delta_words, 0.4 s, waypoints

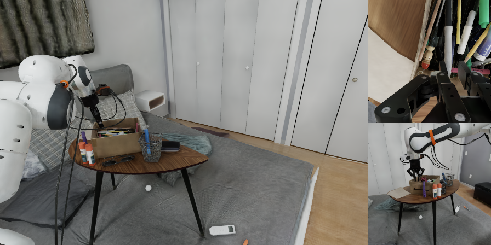R -431 455 1016, 18 98 9, 48 0 -88, 22. Camera 567, -1 41 91, 100 2 0

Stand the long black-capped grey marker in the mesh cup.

R right 4 down 21 away 2 tipaway 0 close 1
